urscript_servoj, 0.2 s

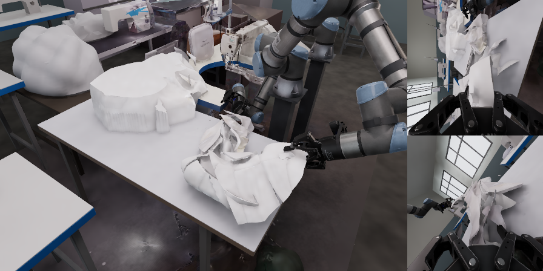R joints -14 -185 -51 55 135 52, 149 517 25, -52 86 -2, 52 30 -80, 88. L joints 49 -129 -82 -105 53 235, -205 866 204, 83 9 -55, -54 -13 -83, 53. Camera -351 1600 810, 44 -66 -61, -83 -56 1
servoj([-0.2506, -3.2374, -0.8843, 0.9559, 2.3637, 0.9067]) # right
rq_move(0) # right
servoj([0.8623, -2.2554, -1.4267, -1.8302, 0.9245, 4.1001]) # left
rq_move(101) # left

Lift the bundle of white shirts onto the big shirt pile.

servoj([-0.2454, -3.2508, -0.8598, 0.9460, 2.3634, 0.9117]) # right
rq_move(194) # left
